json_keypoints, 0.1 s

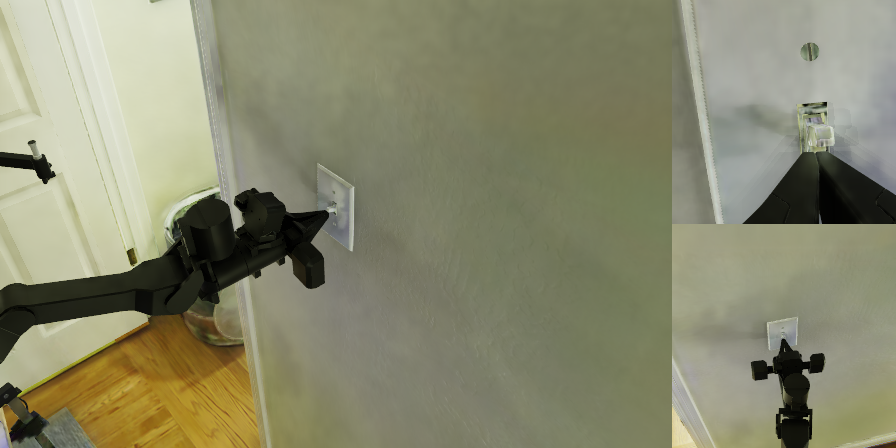R 675 -51 327, 100 6 4, 6 -100 -2, 0. Camera 322 -623 897, 42 63 -66, 83 -55 0
{"arm": {"points": [555.6, -58.0, 323.2, 674.7, -40.8, 327.6, 675.9, -60.8, 327.2]}}

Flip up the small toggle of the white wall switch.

{"arm": {"points": [536.3, -60.7, 338.4, 654.2, -23.7, 344.4, 657.8, -83.6, 343.0]}}
